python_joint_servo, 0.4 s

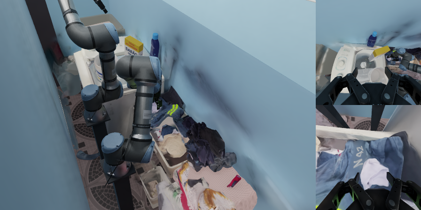R joints -34 -129 -100 -43 92 230, 449 206 123, -5 0 -100, -9 100 0, 87. L joints -1 -83 -64 -124 62 89, 263 596 758, 47 -2 -88, 1 -100 3, 88. Camera -124 -990 1306, 33 67 -66, 89 -45 0
right.servo_j([-0.598, -2.253, -1.748, -0.745, 1.609, 4.017])
right.gripper.move(0.087)
left.servo_j([-0.011, -1.440, -1.124, -2.167, 1.084, 1.548])
left.gripper.move(0.088)

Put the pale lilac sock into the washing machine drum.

right.servo_j([-0.596, -2.261, -1.744, -0.739, 1.610, 4.021])
